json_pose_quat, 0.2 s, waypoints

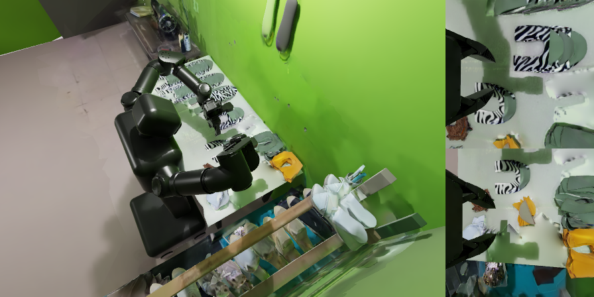R 324 -167 117, 0 0 -100, 1 -100 0, 66. L 366 133 56, 0 0 -100, 1 -100 0, 69. Camera 16 -601 1225, 25 44 -86, 87 -49 0
{"right": {"position": [0.324, -0.167, 0.117], "rotation": [0.000, 1.000, 0.007, 0.002], "gripper": 0.066}, "left": {"position": [0.366, 0.133, 0.056], "rotation": [0.001, 1.000, 0.004, 0.002], "gripper": 0.069}}

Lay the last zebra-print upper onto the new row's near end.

{"right": {"position": [0.323, -0.211, 0.134], "rotation": [0.001, 1.000, 0.003, 0.003], "gripper": 0.067}, "left": {"position": [0.332, 0.091, 0.054], "rotation": [0.000, 1.000, 0.004, 0.001]}}
